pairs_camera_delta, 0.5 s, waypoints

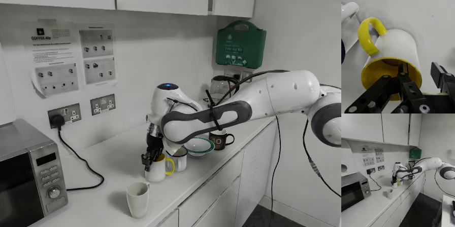R -78 205 906, -20 86 46, -47 33 -82, 39. Camera 596, 1 -93 -36

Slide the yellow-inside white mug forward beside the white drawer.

position x=-1 y=-1 z=+1 rotation rx=-0.7 ry=+0.0 rz=+0.4 grip=+1
